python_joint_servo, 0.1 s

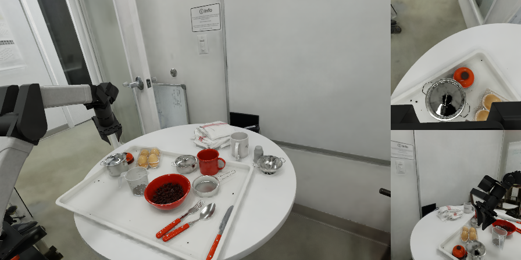R joints 19 139 124 -46 -22 -39, 515 222 174, 30 51 -81, 89 -44 6, 31. Camera 46 -511 560, 74 51 -43, 52 -85 -12
arm.servo_j([0.340, 2.421, 2.169, -0.807, -0.385, -0.688])
arm.gripper.move(0.031)

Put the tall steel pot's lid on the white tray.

arm.servo_j([0.352, 2.518, 2.253, -0.912, -0.406, -0.734])
